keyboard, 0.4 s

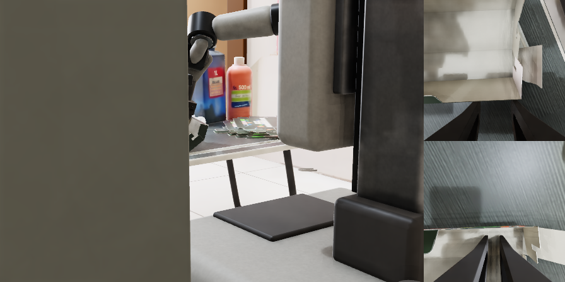R -97 232 1311, -27 96 -4, -23 -3 97, 11. L -108 213 1195, 37 93 7, 22 -1 -98, 30. Camera 247, 0 18 98, 100 0 0

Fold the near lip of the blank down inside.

L> a2 r34 s7 j2
